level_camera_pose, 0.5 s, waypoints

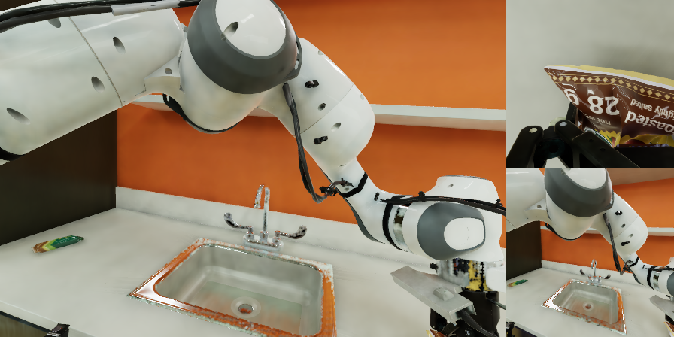R 406 388 364, 10 98 -16, -6 16 98, 82. Camera 521, 1 14 99, 100 -7 0
R601597341510598484494516598082

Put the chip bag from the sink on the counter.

R603600343509599488492513599081
